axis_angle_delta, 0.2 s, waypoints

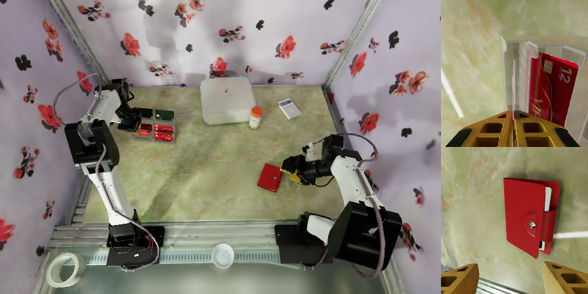R 207 -258 103, 23 56 -79, -33 -72 -61, 49. L 424 354 86, 8 -2 -100, 98 -16 8, 1. Camera -113 -2 851, 50 -1 -86, -1 -100 0

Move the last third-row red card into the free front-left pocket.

right position: 0.0 0.0 0.0; rotation: -0.49 -0.24 0.84 0.1; gripper: 5.0
left position: 0.0 0.1 -0.9; rotation: -0.09 0.99 -0.05 0.6; gripper: 0.0
